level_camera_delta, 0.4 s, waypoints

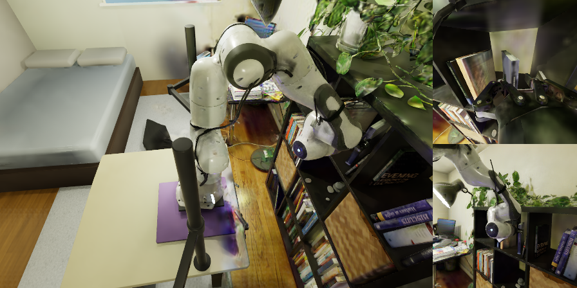R 604 607 629, 91 16 38, 38 3 -92, 55. Camera 1156, 0 72 69, 100 0 0

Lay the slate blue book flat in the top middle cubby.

R562515527496505500499
